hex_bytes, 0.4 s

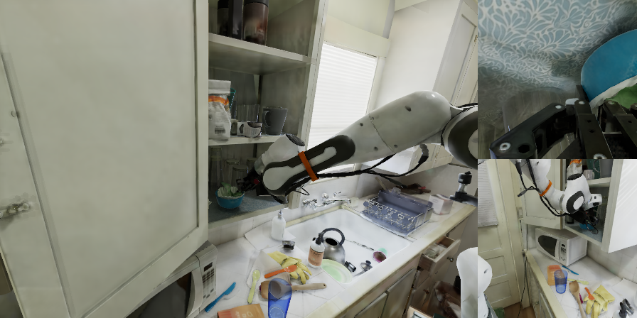R 23 351 752, -47 77 44, -83 -21 -53, 10. Camera 943, 1 26 97, 100 -5 0

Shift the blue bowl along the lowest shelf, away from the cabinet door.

800800800800800800FF7
